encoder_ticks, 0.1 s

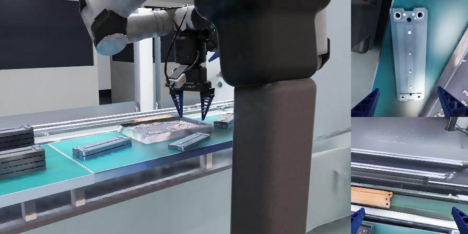R joints -10 -7 -7 -139 -15 86 -93, 436 -221 230, 81 12 -58, 15 -99 0, 103. L joints -53 34 -70 -128 50 97 -118, 189 38 84, 0 0 -100, 94 34 0, 73. Camera -598 707 298, 77 -60 -21, -61 -79 0
1938,1965,1971,469,1881,3029,984,103,1443,2434,1251,597,2622,3153,702,73

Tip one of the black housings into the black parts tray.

1938,1965,1971,469,1881,3029,984,103,1473,2439,1215,646,2574,3096,735,72
